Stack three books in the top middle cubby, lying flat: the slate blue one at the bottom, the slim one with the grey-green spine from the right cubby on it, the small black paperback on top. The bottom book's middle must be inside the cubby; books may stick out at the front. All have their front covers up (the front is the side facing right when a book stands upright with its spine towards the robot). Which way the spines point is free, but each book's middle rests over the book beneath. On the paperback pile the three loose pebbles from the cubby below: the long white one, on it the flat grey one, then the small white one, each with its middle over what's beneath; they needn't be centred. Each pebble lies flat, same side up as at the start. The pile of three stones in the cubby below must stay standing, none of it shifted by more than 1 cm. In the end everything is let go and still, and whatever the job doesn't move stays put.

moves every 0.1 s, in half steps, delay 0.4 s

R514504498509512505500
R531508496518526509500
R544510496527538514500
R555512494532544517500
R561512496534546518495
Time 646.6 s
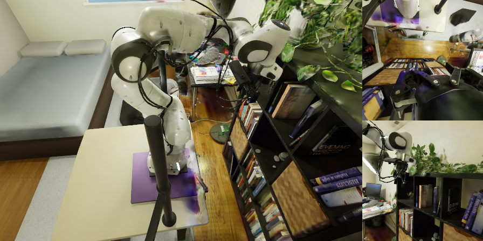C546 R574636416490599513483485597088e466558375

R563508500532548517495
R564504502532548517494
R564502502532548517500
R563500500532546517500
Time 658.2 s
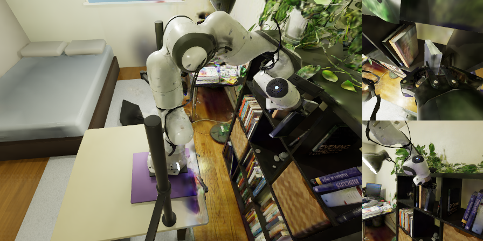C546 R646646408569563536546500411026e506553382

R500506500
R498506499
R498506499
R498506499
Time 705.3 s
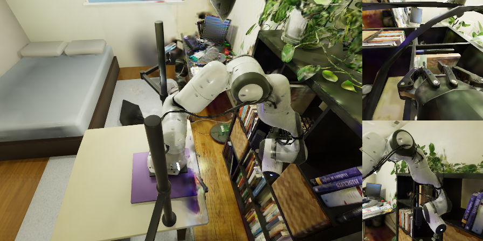C546 R638686427537499593501400498045e557581378

R504508501
R503504500
hold
hold
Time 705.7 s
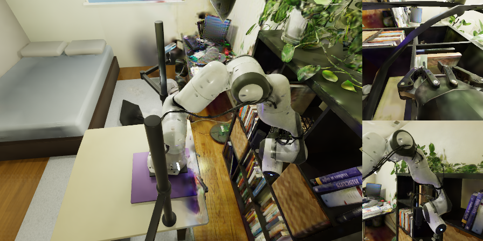C546 R639686427537499593503400498045e557581378

hold
hold
R466500502
R436500501
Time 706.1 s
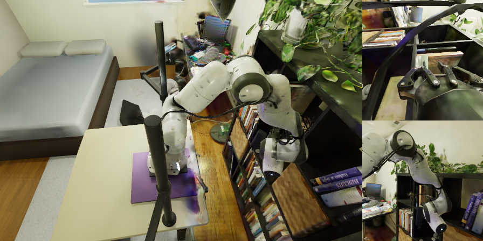C546 R639687427538500593505400499045e557582378

R433500502
R429498491512504501500
R431490478523510503500
R436486461534516506500
R442490448541522506500
R451494442544526509500
R457496444547528511500
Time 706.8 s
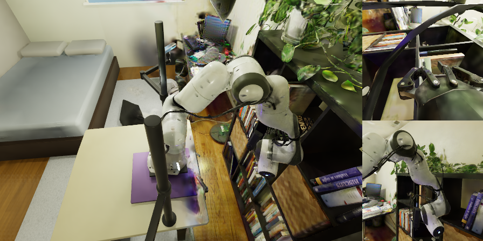C546 R634690427538500593508400496045e557582377

R465498450549530512500
R470496454549530515500
R476494456551530516500
R479490456549530518500
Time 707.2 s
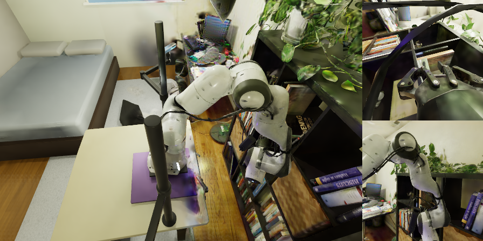C546 R628689421545488589512403480045e559584373

R480488454549530518500
R480484454548530519500
R477480452549530522500
R472476451547530524500
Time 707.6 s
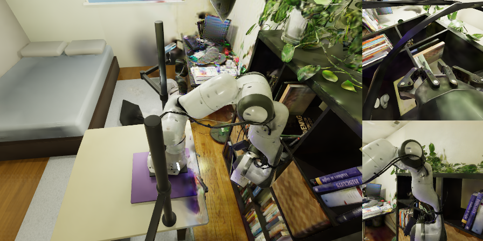C546 R624691414559471575516413454045e564593366

R469470448546530525500
R464466445545530527500
R461462442544528529500
R459458438542528530500
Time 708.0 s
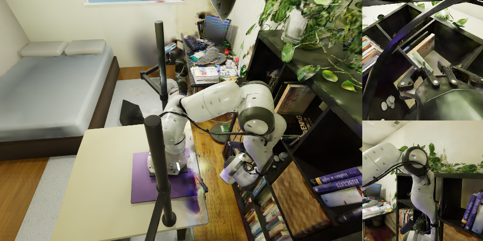C546 R623692408572463559517427433045e565599361

R460452437541524532495
R462444438540520533495
R468442443538514536494
R475444448535510537500
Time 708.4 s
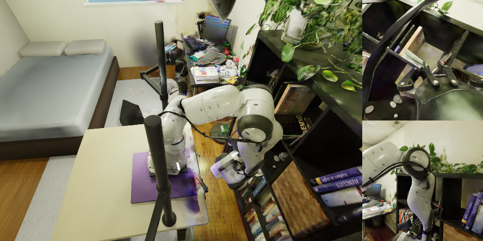C546 R620692400584463540516447417045e564599355

R487450455532506537500
R496456462532502537500
R514468475532498534500e408392528
R528478486530496533500e421412530
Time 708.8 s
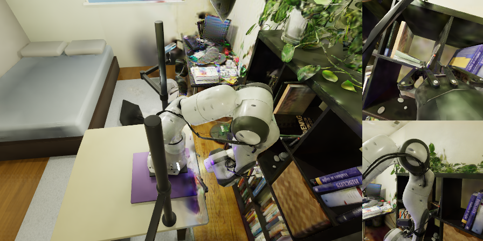C546 R619690391593471524515470406039e558593350

R544492501528494529495
R557504511526496525495
R555506517521496519495
R561512529517498513500
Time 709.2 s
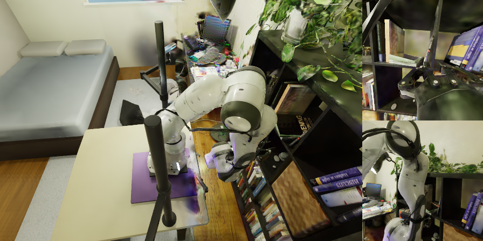C546 R622688386597486519518491402039e548581352

R559516535516500512500e515516494
R558520539515502509500e521526486
R551524539514502508500
R536522522511504506500
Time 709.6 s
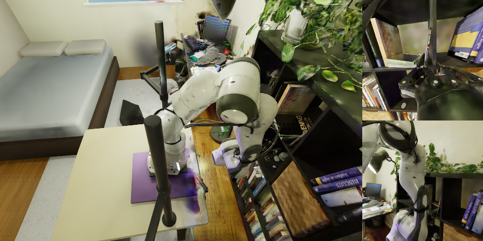C546 R631690387598496520520507402034e545576354

R530518508506504505500
R527510498e504522468
R525504497e498518466
R524500495
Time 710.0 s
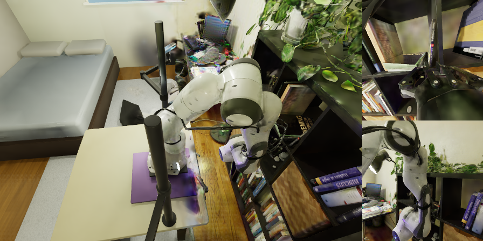C546 R640692393598499520520515403034e547578354

R516500495
R513500500
R510500503494498498500e498516470
R512500504494498498500e496518466
